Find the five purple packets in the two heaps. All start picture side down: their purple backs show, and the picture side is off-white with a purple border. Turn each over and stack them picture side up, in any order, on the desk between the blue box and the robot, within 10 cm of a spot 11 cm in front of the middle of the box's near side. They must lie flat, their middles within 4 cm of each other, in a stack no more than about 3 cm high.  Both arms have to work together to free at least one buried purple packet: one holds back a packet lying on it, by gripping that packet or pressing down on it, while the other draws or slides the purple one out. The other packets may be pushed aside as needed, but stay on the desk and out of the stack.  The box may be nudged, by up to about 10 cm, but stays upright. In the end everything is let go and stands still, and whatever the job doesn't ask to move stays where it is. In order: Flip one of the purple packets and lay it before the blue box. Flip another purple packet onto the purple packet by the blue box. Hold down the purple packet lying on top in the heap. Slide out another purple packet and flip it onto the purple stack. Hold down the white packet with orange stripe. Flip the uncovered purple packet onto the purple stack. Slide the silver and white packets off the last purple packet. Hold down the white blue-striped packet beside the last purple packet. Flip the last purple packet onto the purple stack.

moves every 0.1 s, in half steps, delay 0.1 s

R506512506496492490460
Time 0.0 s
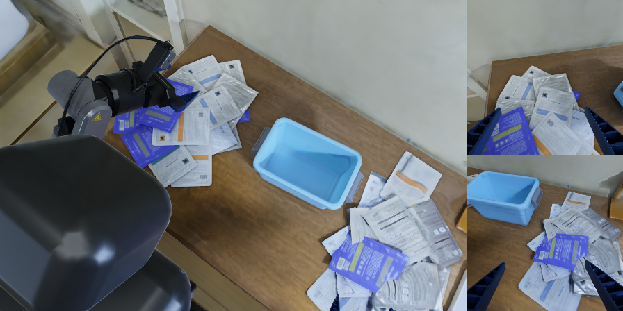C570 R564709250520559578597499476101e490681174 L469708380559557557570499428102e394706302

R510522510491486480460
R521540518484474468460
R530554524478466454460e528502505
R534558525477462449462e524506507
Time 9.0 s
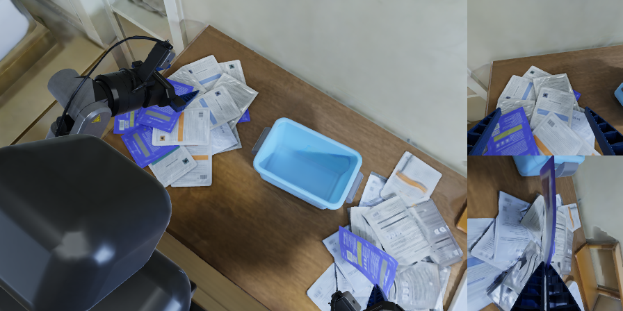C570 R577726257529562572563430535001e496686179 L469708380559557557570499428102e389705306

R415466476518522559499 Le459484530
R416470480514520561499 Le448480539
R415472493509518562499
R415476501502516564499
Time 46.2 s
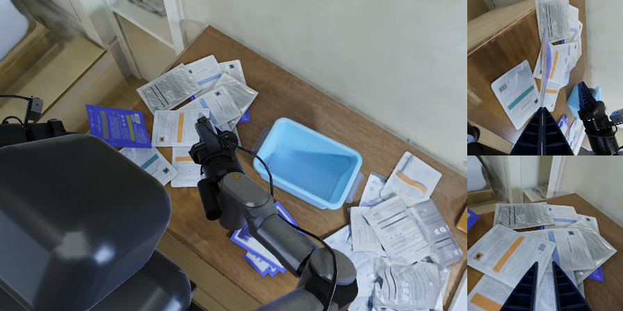C570 R483737358473547584591484538018e538676252 L412726347571561536556421523001e331634293

R568438407520502494500 L559496479548542494500
R571444404514502494500 L569494478552546492500
R574452404511504494500 L570496476554544494500
R576454404510504493500 L576496473554544494500
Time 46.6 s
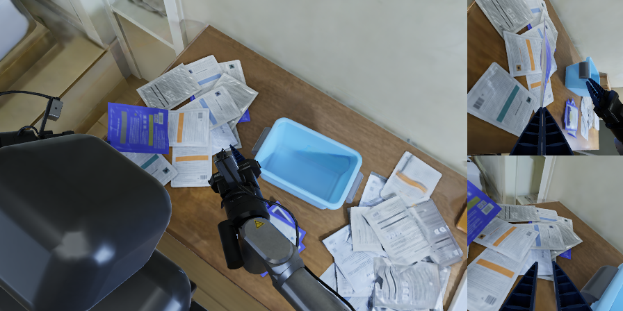C570 R497726338477538589590474535018e546672225 L424725343583546531554419477001e331646290

R578462400506502494500 L580496472555544492500
R579466401501502493500 L583494469555544492500e521580507
R582472398497504492500 L584496468555544492500
R582478398493504493500 L586494469558544492500
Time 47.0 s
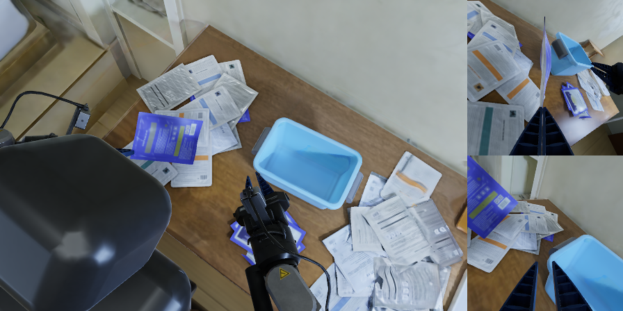C570 R512720318479537591590470533018e545663200 L440724336593532518535436431001e335661291

R585482398491504492500e403490367 L589496466556544494500
R593486393486506492500e402484385 L591496463556544494500
R602486384482508493500e417462408 L593494462556544494500
R602490384479506490500 L593494459558544495500e547556554
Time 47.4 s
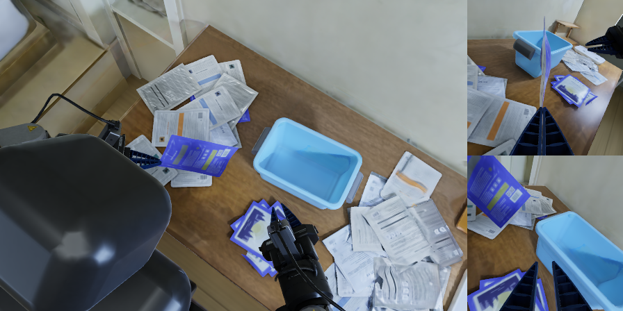C570 R527717298482545587589470534018e532657178 L458723329597524498505471404001e341673300

R596494393477506492500 L591496461559544493500e553552560
R592500400472504492500 L596492459559544493500
R593504401467502491500 L596496459559542496500
R572502425473500490500 L594494458559544496500
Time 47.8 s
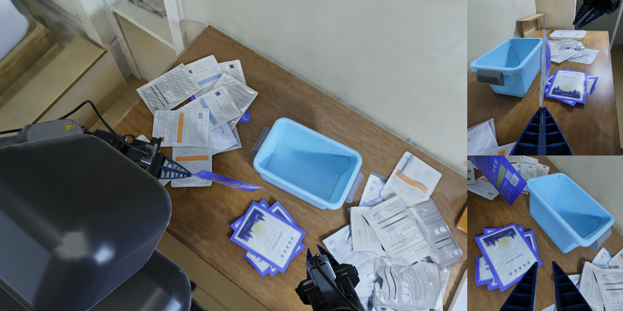C570 R545718275486562577589473538018e525645169 L476723321594527479474514404000e352682314

R554500447480500495500 L591494458559544496500e587522582
R527496476491500497500 L590494459561544498500e597520572
R511492497 L590494456559544496500
R502492507 L587494459561544498500
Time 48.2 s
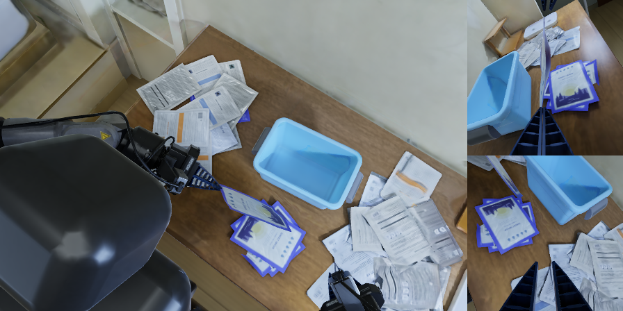C570 R554719265488571569588476540018e526639169 L494723313585539464448551431000e370685331

R502492507 L586494458559544499500
R502492507 L583492461559544499500
R502492507 L579494462559544502500
R503494506 L565506468550538501500
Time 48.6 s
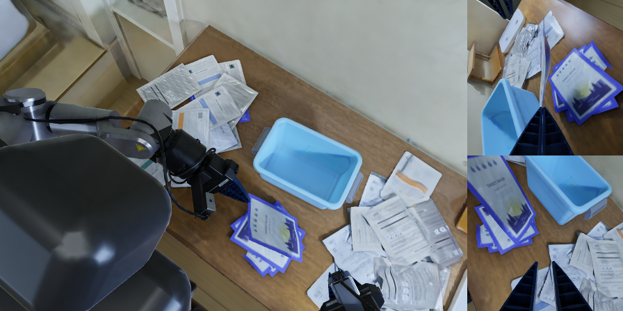C570 R554719265489571570588475540018e526639169 L511723305572557460432570477000e394686340

R501496504 L552516472540530499500
L514544486523516503500
L487560493508508500500
L458582503
